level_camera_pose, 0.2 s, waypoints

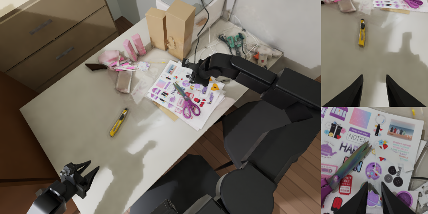R 87 671 400, -45 88 17, 28 -4 96, 21. L -306 625 25, 39 61 68, 87 0 -50, 38. Base. Camera 722, -8 92 37, 100 9 0
R522668350455588517528496596021 L424656256539561568587500450038 B500500500

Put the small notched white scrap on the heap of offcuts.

R522668351455588517528496596015
